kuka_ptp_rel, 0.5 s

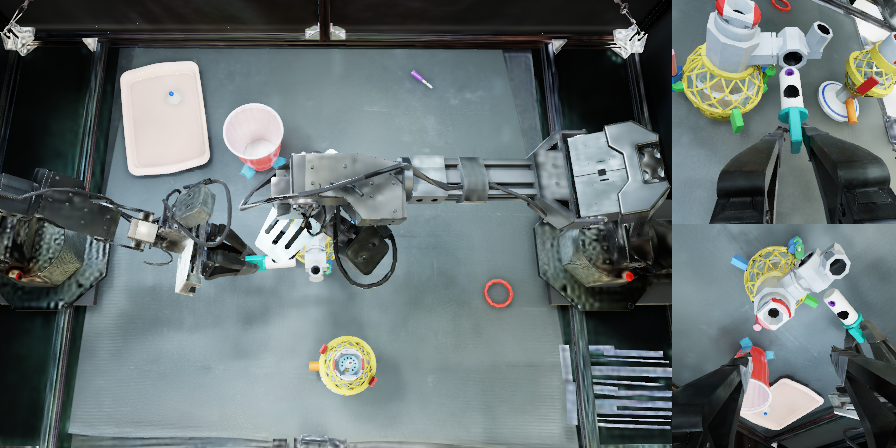R joints 2 25 -32 -6 94 -139, 6 26 211, 10 4 -99, -79 62 -6, 59. L joints -2 -13 66 14 -28 -36, -40 108 116, -16 -88 -44, -91 -5 41, 7. Camera -207 -15 934, 27 -1 -96, 0 -100 1

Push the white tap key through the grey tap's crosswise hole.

R: PTP_REL {A1 -8.49, A2 3.93, A3 -1.04, A4 15.28, A5 2.56, A6 13.95}
R: GRIP(59.8)
L: PTP_REL {A1 0.25, A2 -0.03, A3 -0.06, A4 0.21, A5 0.18, A6 -0.37}
L: GRIP(0.0)
